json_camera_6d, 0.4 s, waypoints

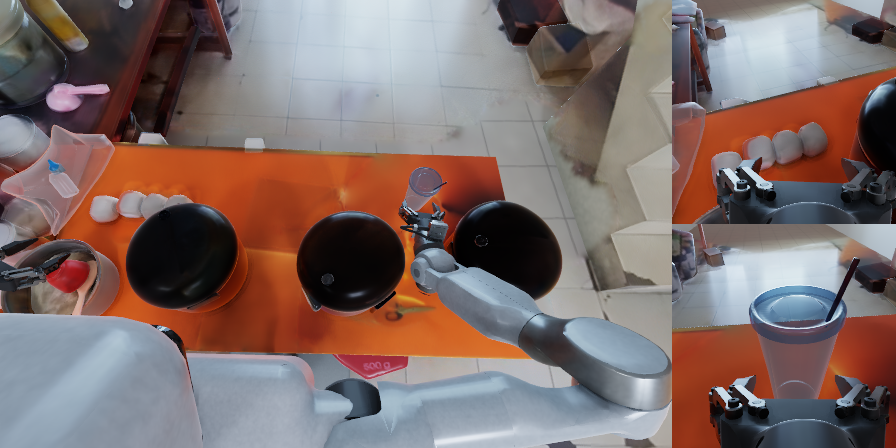R 263 -69 952, 9 -58 81, 99 12 -3, 89. L -644 54 678, 29 -47 83, 92 38 -11, 89. Camera 931, 2 -38 -92
{"right": {"position": [0.263, -0.069, 0.952], "rotation": [0.082, -0.806, -0.586, 0.992, 0.121, -0.028], "gripper": 0.089}, "left": {"position": [-0.644, 0.054, 0.678], "rotation": [0.269, -0.797, -0.541, 0.917, 0.383, -0.108], "gripper": 0.089}}

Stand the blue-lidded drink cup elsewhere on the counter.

{"right": {"position": [0.268, -0.100, 0.995], "rotation": [0.085, -0.805, -0.587, 0.992, 0.125, -0.029], "gripper": 0.089}, "left": {"position": [-0.644, 0.054, 0.678], "rotation": [0.269, -0.797, -0.541, 0.917, 0.383, -0.108], "gripper": 0.089}}
